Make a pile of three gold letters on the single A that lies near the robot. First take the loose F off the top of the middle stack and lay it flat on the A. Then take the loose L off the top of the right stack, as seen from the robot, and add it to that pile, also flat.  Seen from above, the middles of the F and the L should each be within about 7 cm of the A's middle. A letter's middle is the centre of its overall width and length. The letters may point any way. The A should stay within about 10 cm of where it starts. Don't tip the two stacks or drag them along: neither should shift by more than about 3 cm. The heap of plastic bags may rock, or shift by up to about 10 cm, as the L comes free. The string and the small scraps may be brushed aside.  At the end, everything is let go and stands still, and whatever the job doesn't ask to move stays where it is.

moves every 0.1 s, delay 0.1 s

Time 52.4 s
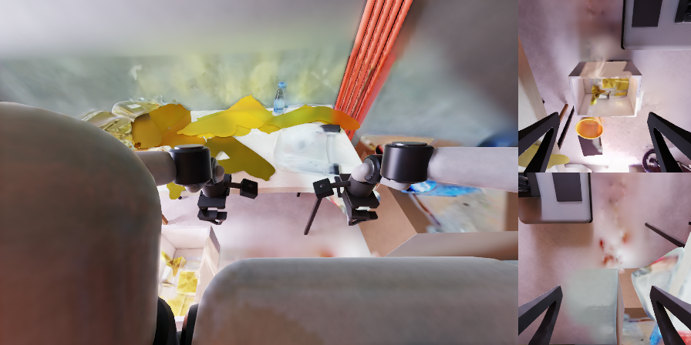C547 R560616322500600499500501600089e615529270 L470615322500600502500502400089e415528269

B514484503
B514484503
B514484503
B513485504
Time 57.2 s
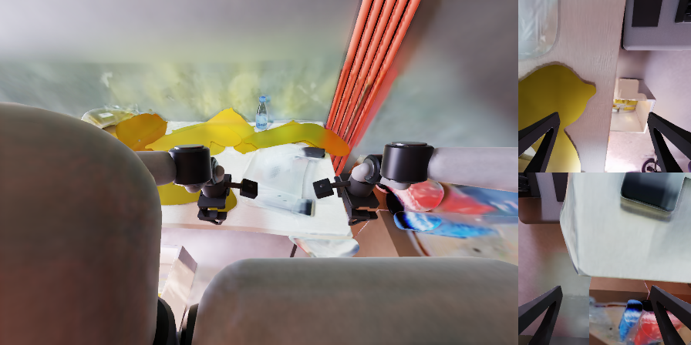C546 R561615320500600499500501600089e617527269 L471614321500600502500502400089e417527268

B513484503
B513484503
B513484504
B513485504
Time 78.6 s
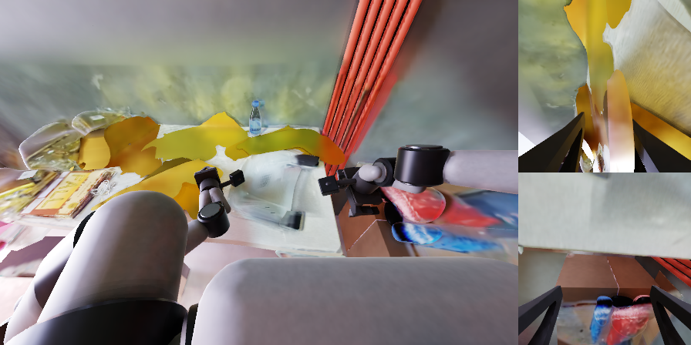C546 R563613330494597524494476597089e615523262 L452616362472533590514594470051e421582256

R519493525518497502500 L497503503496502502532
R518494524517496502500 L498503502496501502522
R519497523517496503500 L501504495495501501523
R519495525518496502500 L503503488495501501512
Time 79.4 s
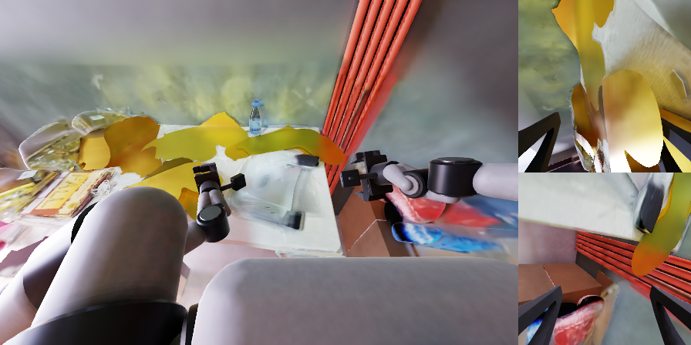C546 R575608348482575563488434574089e617520256 L455615353473541587512591461088e416573257

R514494524518495502500 L500480477489504498500
R510490527519494503500 L493465487484506497500e474386537
R512496523517495503500 L482446500487505499500e480376531
R513498522516496503500 L477438506491503500500e490388511
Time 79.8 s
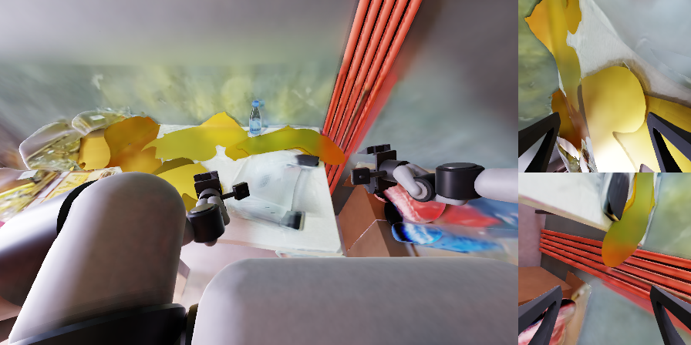C546 R582605359475554580486416552089e617524259 L456608345482560578515580442088e411551261

R509498519514496503500 L483460502494501500500e497430499
R506498515511496503500 L488478505
R502500507506498502500 L496501499
R500501503 L498505497
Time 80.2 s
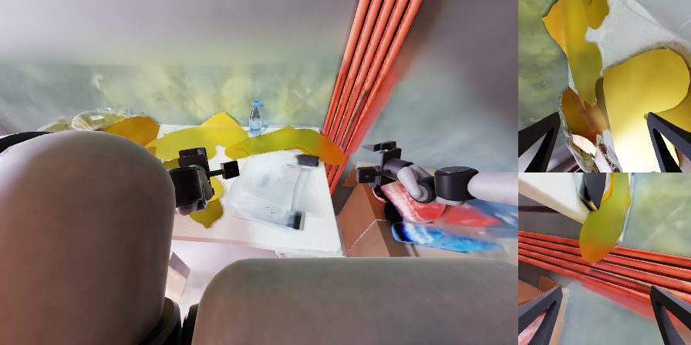C546 R585604364471543585487410541089e617528261 L453598347482560578513580441088e410533263

L499505497
L499505497
L499503498
L499502499
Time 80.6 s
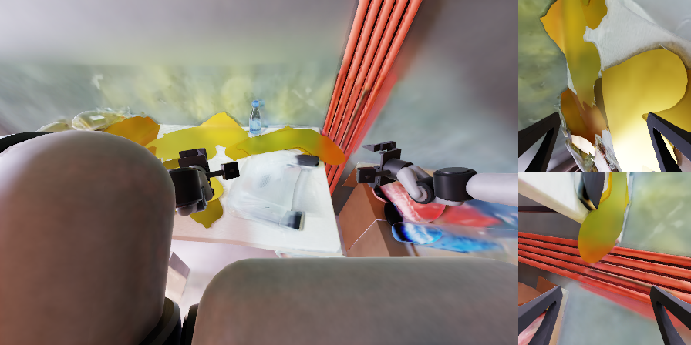C546 R584604364471543585487410541089e617528262 L453599347482561578513580441088e410533263

L499502499
hold
hold
hold
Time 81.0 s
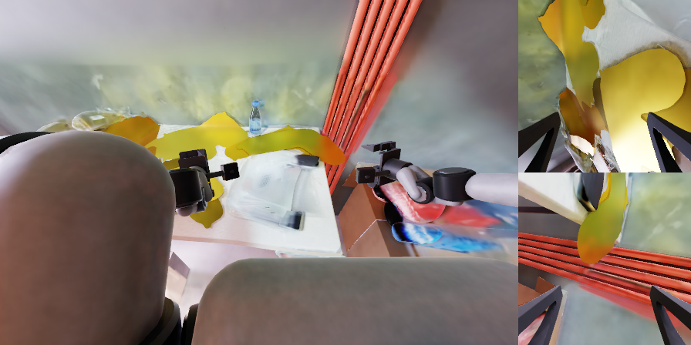C546 R584604364470543585487410541089e617530263 L453599347482561577514579440088e410530261

hold
R498511504502501500500 L486497497499503500500
R495521508504503501500 L473495493497505500500
R489537511505505502500 L453491488495507502500
R484544514506505503500 L446485490496509502500
R484542518505504503495 L438485488496509503500
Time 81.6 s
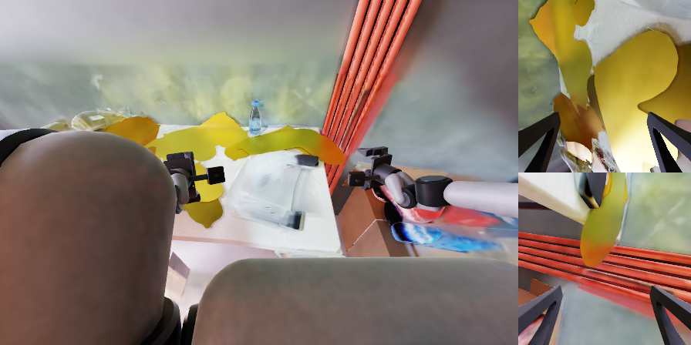C546 R581613371475533591490406532089e615542267 L440599343493567574508574434088e411517251

R485542517503504503495 L438486487496509503500
R487529522502503502486 L442485487495510502500e514474470
R487516528502502501489 L443484488495510502500e511483476
R489507530501500501484e486533506 L447482489497511502500
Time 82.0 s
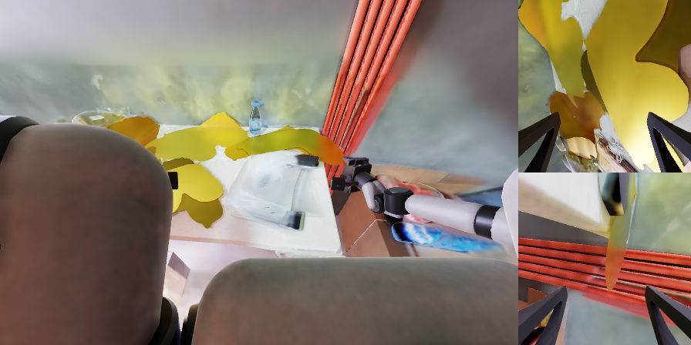C546 R577626379478529593493404528072e611560271 L415595336501573568498568427088e416503240

R490505530500500501491e486532505 L451482490497513501500
R490510522499499501487 L450489482495513501500
R487517517497499501493 L446490480495512502500
R492509511 L453493474494514502500
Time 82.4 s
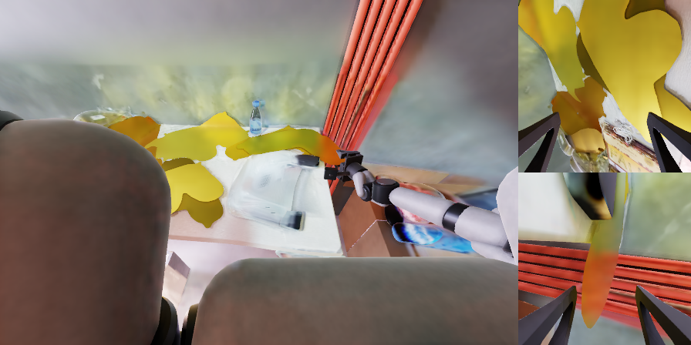C546 R574628390478527594494404526055e605570274 L394589328514578561481563425088e416501240

R496500506e496513496 L456494472494516502500
R498499502e499513491 L465496476496514501500
R498502499 L475500482497512500500
R493509495497498501500 L492502493499507499500
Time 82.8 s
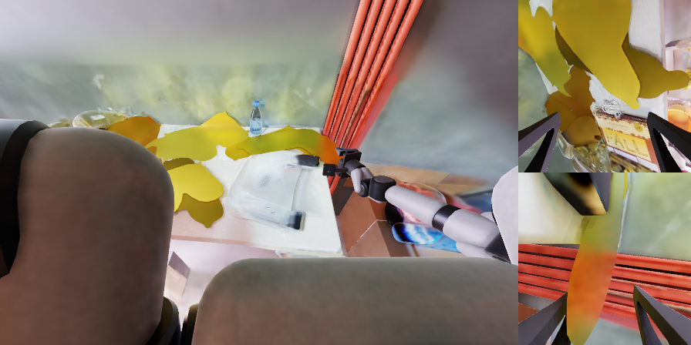C546 R576625393480526594494403525055e604573274 L379587318521582553467557425088e415503243

R494505497 L502502503500503499500
L503501505
L503500505
L504500505
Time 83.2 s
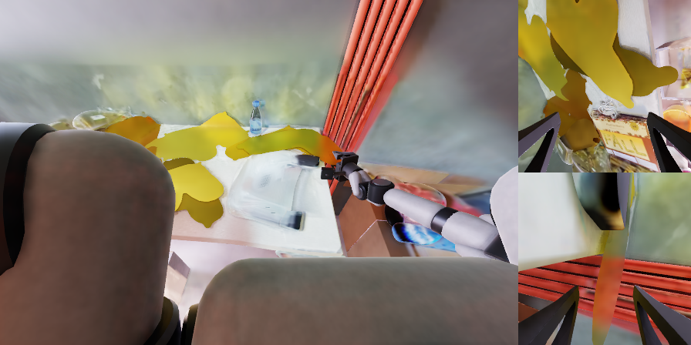C546 R574628391478528593494404527055e604574274 L378587317522582552466557425088e414504244

R501498501 L503500505
L503500504
L502500503
hold
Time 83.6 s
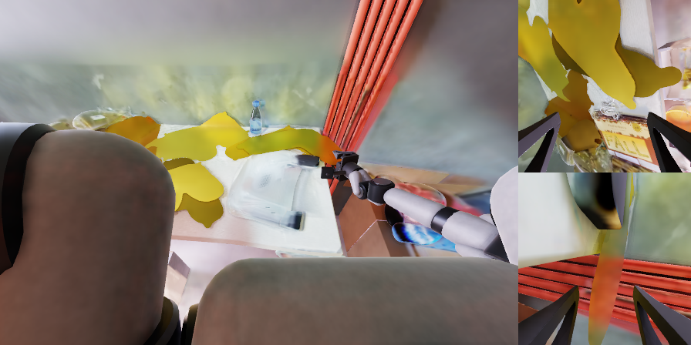C546 R574627392478528594494404527055e604574274 L379587318523582553465557426088e414504245

hold
hold
R500497500501500500487
R499493500502501500487
R499490500503501500479
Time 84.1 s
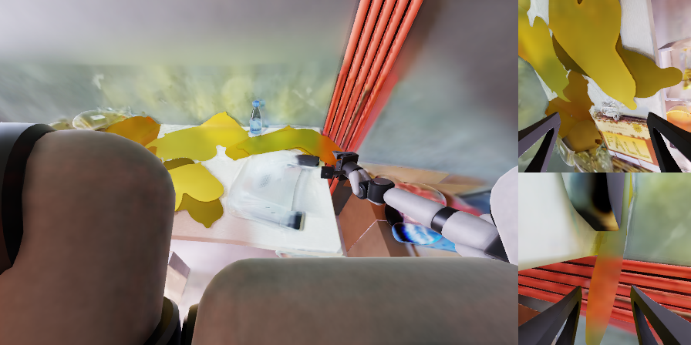C546 R572626392477526594494404526041e604574273 L379587318523582553465557426088e414504245

R502490499503501500487e502507491
R504492499502501500486e502509489
R502495497502500500494
R501497497502500500484
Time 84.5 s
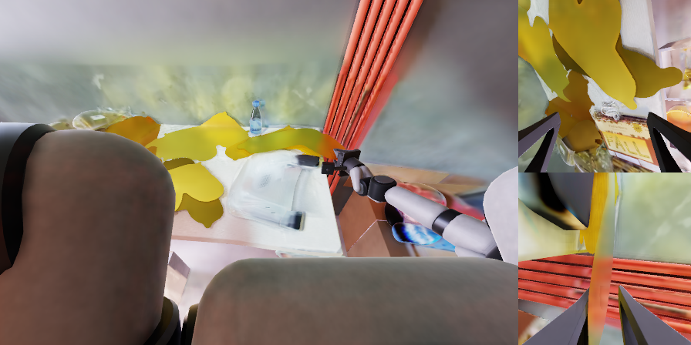C546 R573621392478523595496403522017e604576271 L379587318523582553465557426088e414504245

R501494498502500500488
R501490499503500500487e501506492
R501487500503501500495e500508491
R501487498
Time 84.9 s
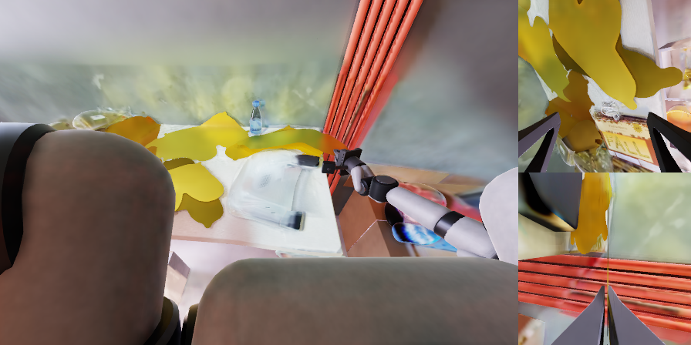C546 R573615392478518596496402518002e606576269 L379587319523582553465557426088e414504245

R498485497
R502480499
R503479500e507495494
R502477500e506496494
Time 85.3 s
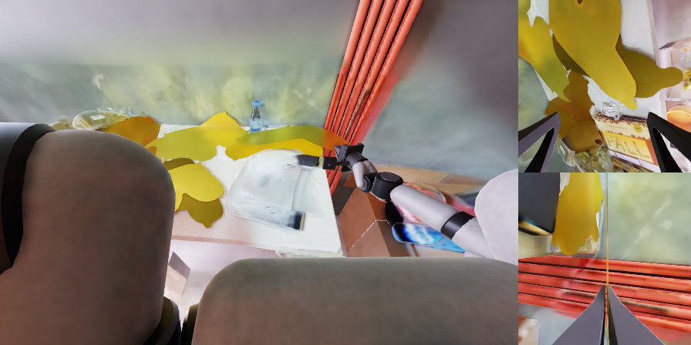C546 R572609392477519595496402519002e607575267 L379587318523582553465557426088e414504245

R502476500
R501481498499502500499
R500479498
R501474499
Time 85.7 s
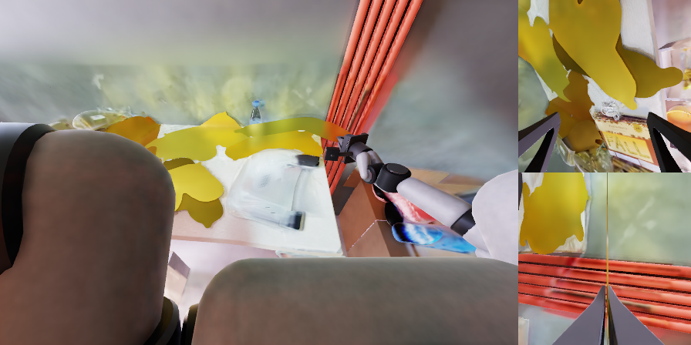C546 R571598391478519596497402519002e610571266 L379587318523582553465557426088e414504245

R504474500
R504484501
R503492502
R503499501
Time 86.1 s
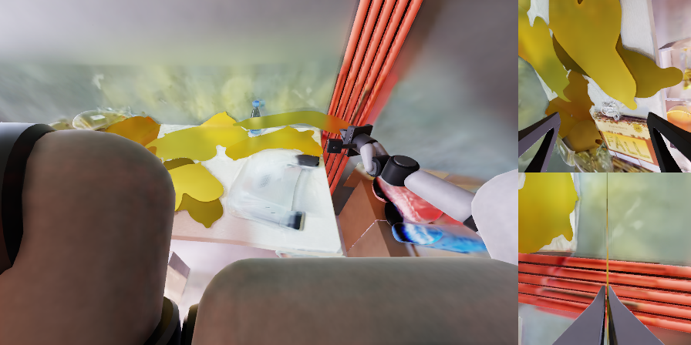C546 R571593391478519596496402519002e612569265 L379587318523582553465557426088e414504245

R503500501
R503500501
R502500501
hold
hold
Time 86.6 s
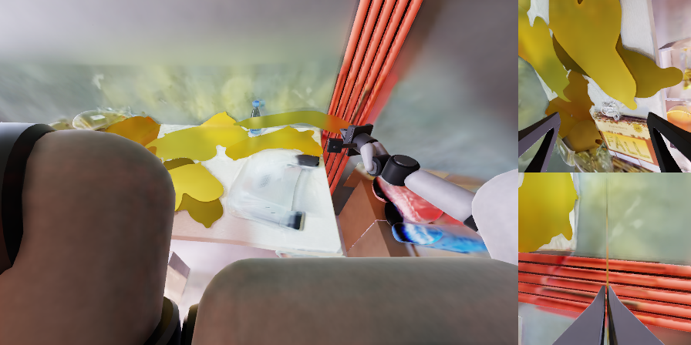C546 R572593391478519596496402519002e612569265 L379587318523582553465557426088e414504245

hold
hold
R491501489500499500499
R482503479500497500499
R469505466500493500499
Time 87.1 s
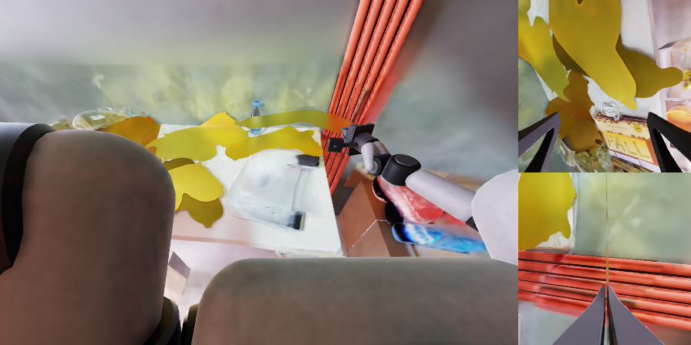C546 R569591389477518596495402518001e613567264 L379587318523582553465557426088e414504245

R466513458499492500499
R462511457500492500499
R461509459500492500499
R457507464500493500499
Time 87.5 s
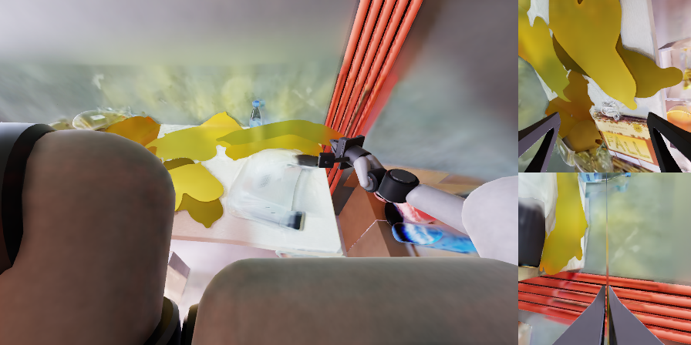C546 R554595373467520592494402519001e615566259 L379587318523582553465557426088e414504245

R454506469501494500499
R450506475500494501499
R446506480499494502499e486518508
R445503486500495501499e481519514
